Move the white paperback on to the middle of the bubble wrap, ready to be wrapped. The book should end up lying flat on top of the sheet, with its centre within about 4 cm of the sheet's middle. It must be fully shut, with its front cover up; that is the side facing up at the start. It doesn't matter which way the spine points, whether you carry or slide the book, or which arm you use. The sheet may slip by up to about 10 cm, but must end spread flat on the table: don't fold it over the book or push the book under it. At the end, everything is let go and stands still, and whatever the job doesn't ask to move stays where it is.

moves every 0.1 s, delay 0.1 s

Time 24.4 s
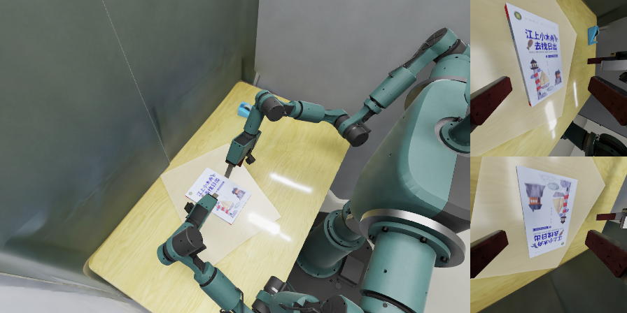C559 R492710363467586460457449426086e584676391 L473711331524570567550432553085e510698252

hold
hold
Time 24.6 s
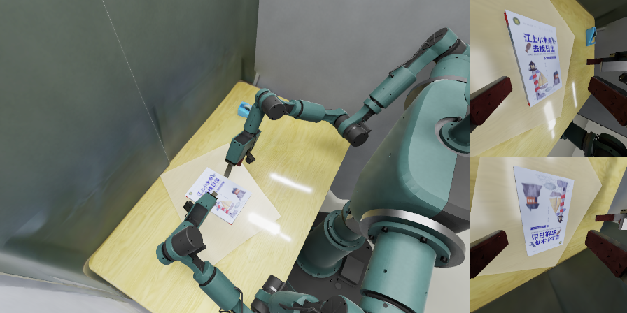C559 R492709362467585460457448426086e584676391 L472709331524570567551432553085e509697252

hold
hold
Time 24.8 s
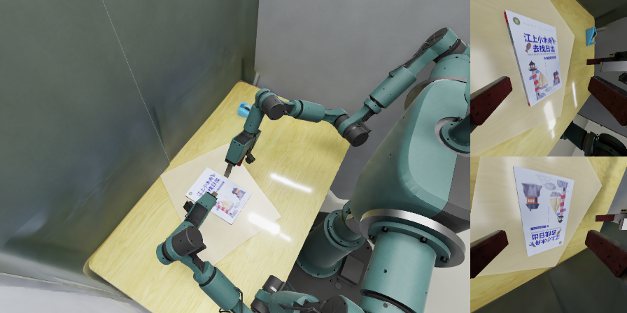C559 R492709362467585460457448426086e584676391 L472709331524570567551432553085e509697252

hold
hold
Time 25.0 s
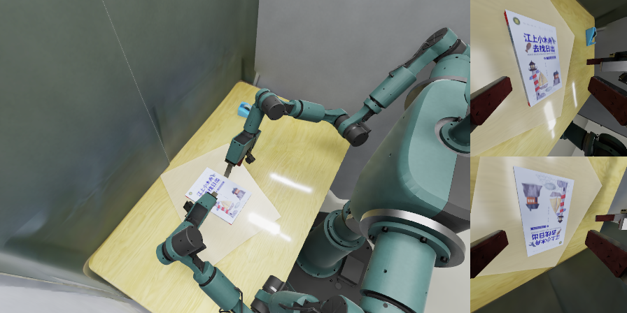C559 R492709362467585460457448426086e584676391 L472709331524570567551432553085e509697252

hold
hold
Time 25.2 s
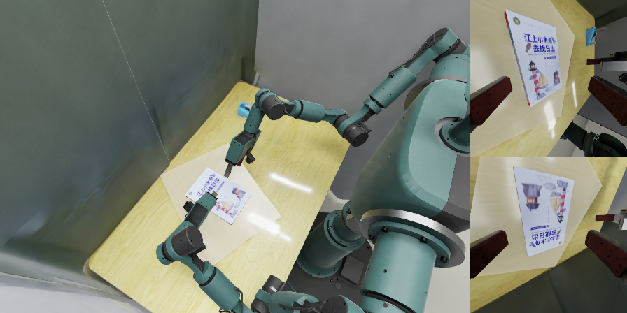C559 R492709362467585460457448426086e584676391 L472709331524570567551432553085e509697252

hold
hold
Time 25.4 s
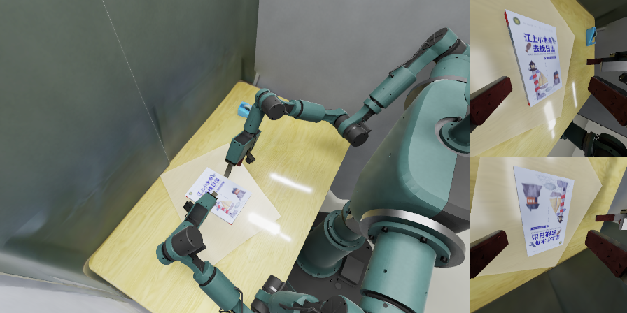C559 R492709362467585460457448426086e584676391 L472709331524570567551432553085e509697252

hold
hold
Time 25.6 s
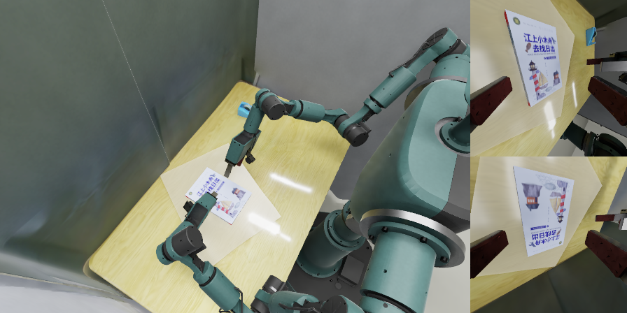C559 R492709362467585460457448426086e584676391 L472710331524570567551432553085e509697252

hold
hold
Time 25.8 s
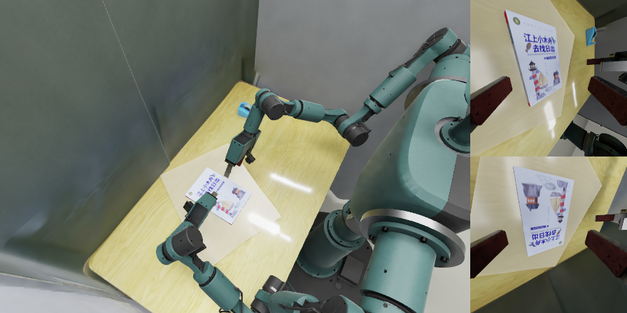C559 R492709362467585460457448426086e584676391 L472709331524570567551432553085e509697252

done
